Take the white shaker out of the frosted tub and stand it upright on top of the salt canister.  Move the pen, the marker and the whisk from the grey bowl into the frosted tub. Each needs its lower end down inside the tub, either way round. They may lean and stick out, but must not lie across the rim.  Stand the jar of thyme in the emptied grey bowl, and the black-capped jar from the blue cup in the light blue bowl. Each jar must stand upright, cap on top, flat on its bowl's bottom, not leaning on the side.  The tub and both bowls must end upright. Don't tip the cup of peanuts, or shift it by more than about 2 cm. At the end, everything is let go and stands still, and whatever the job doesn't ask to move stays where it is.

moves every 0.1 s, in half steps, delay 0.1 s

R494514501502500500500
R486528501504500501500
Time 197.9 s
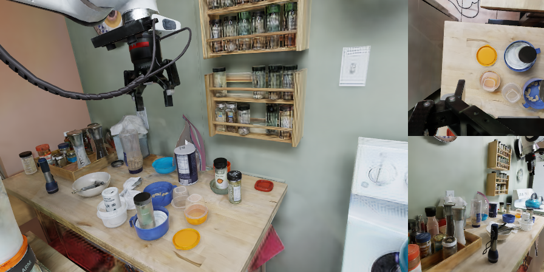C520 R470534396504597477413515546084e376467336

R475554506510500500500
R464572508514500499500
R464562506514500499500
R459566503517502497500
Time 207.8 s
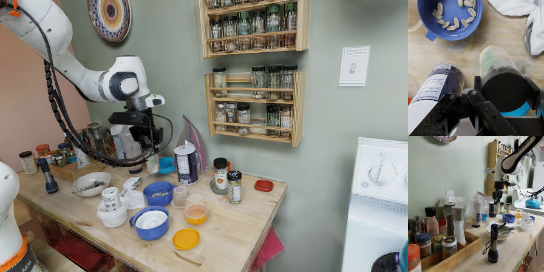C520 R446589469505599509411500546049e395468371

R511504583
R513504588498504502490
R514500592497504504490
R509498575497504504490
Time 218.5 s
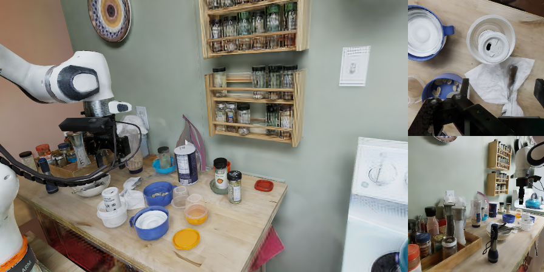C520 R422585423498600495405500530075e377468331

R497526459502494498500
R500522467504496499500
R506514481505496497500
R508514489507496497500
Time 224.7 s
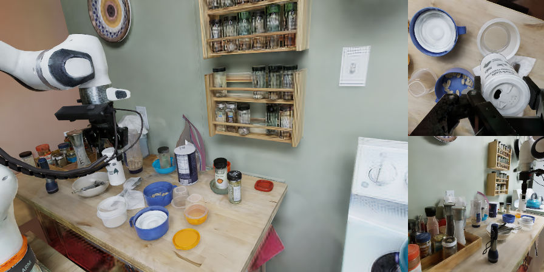C520 R429571424501600499404501527049e374470325

R551488554491498504490
R552498558491498504490
R558500563491498504490
R564496573493498505490
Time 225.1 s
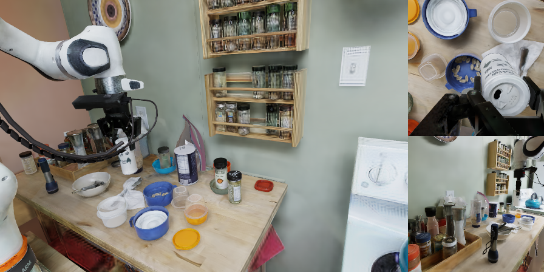C520 R437569431500600497404501527049e379467335

R554496563495498503490
R555498565495498503490
R557498569495498503490
R563496579
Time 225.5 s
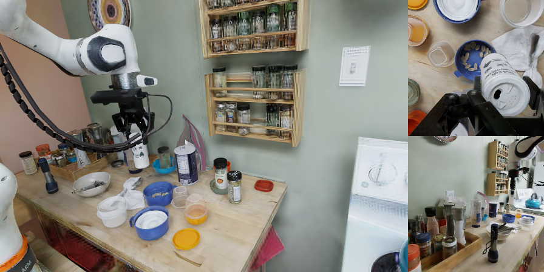C520 R446568438500600497404501527049e385465345

R549498566
R550500570497498506490
R550500572497498506490
R555496579497498506490
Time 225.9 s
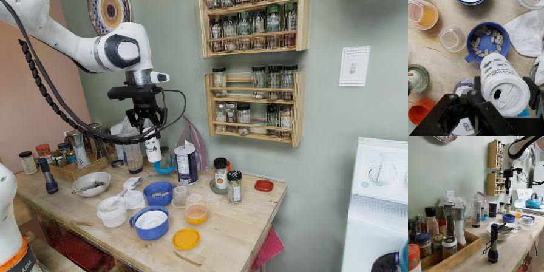C520 R454568446501600496404502527049e389465354

R540496568497498508490
R542498573497498508490
R545498577499498508490
R550498582499498508490
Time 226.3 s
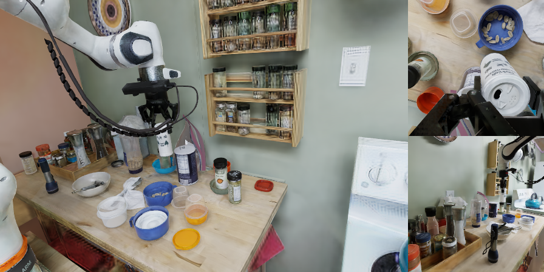C520 R463567453502600495404503527049e395466364

R538500572499498508490
R534502569499498508490
R527502564501498508490
R522500559501498508490
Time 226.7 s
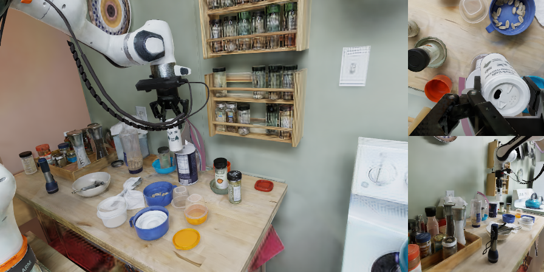C520 R472566462502600495404504527049e400469373

R517500554501498508490
R511500549501498508490
R503502541501498508490
R498504536501498508490
